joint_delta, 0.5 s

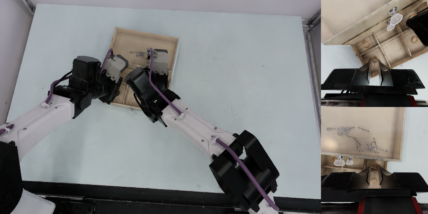R joints 45 132 97 -16 36 34, 444 29 42, 78 -4 -63, -3 -100 3, 22. L joints -13 107 61 -7 14 17, 410 179 32, 51 -37 -78, -58 -82 0, 19. Camera 147 1 753, 28 2 -96, 6 -100 0

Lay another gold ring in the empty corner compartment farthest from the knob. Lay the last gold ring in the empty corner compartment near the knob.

R494502494506490498489 L500503496506499501495
